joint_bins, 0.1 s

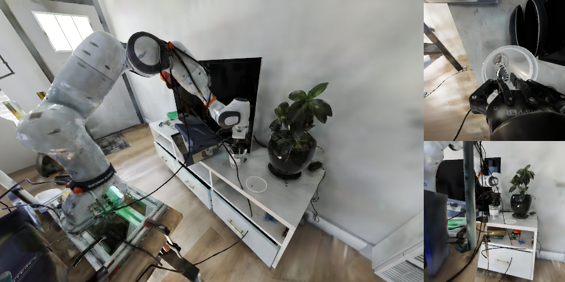R joints -25 48 -11 -97 14 145 78, 542 -382 309, 0 1 -100, 85 -52 0, 30. Camera -94 -587 842, 72 45 -54, 48 -87 -8

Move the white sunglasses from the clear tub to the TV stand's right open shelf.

128 128 128 128 127 128 128 90
